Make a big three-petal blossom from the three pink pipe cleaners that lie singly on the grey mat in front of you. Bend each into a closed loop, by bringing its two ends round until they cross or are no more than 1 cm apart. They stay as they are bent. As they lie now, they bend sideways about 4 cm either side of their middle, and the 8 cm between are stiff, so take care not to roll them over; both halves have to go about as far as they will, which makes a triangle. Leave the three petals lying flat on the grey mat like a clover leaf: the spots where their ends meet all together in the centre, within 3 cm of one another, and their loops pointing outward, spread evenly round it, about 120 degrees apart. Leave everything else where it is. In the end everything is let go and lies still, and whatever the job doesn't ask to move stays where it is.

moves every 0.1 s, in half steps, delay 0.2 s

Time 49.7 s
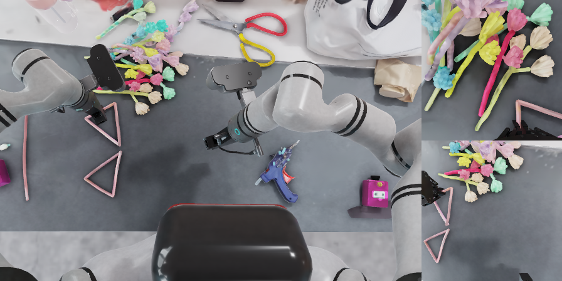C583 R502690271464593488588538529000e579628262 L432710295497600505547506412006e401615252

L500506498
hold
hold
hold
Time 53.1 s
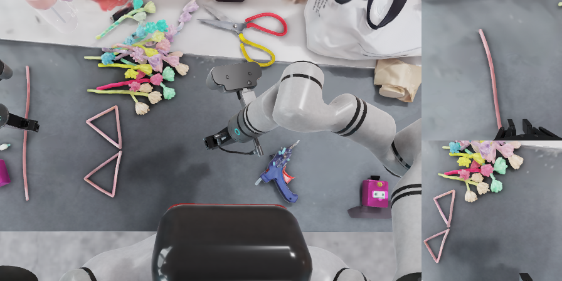C583 R502690271464593488588538529000e579628262 L390706283499600500599501486019e387609233

L482500497500488500500
L486500499500490500500
L486500499500490500500
L488500499500490498500
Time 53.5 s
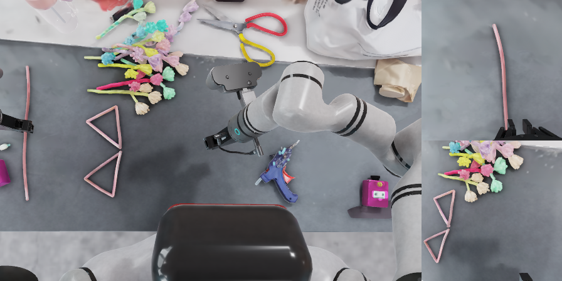C583 R502690271464593488588538529000e579628262 L386707282499600500600501494019e387609232

L488500499500490498500
L492500500500494500500
hold
hold
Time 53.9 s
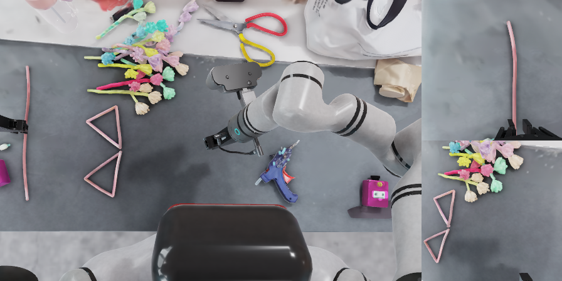C583 R502690271464593488588538529000e579628262 L383707282499600500600501500019e387609232

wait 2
L502508502
L500518500
L498520498
L498518496500502500500
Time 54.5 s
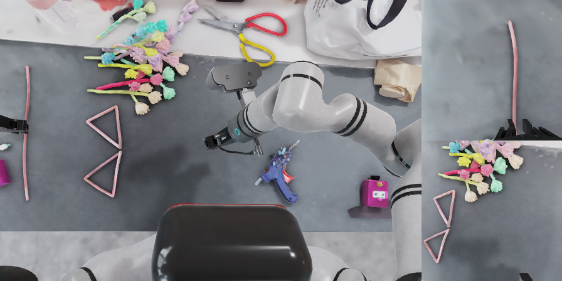C583 R502690271464593488588538529000e579628262 L383708282500600500600500501019e387610232

L498516498
L498512498
L500512498
L498514500
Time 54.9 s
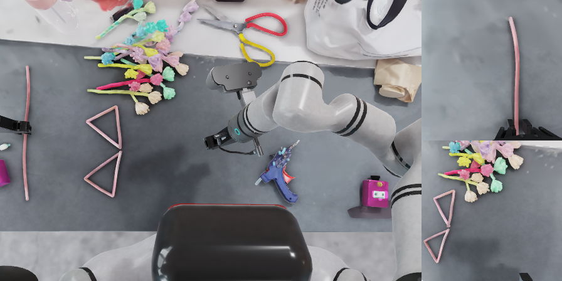C583 R502690271464593488588538529000e579628262 L383711282500600500600500500019e388612232

L498510498
hold
hold
hold
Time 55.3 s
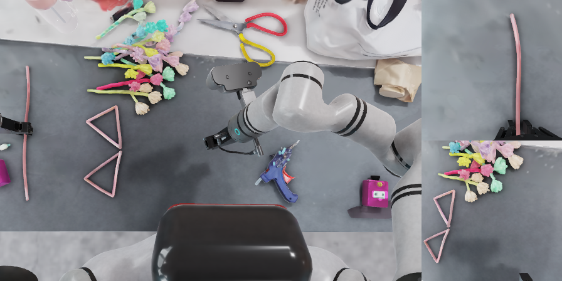C583 R502690271464593488588538529000e579628262 L383713282500600500600500500019e388613232

R502500508 L500502500500502500490
R501500514500502500500 L500504500500502500490
R501498518502504500500 L500504498500500500494
R501496518 L500504500
R501496520500504500500 L500504500500500500492
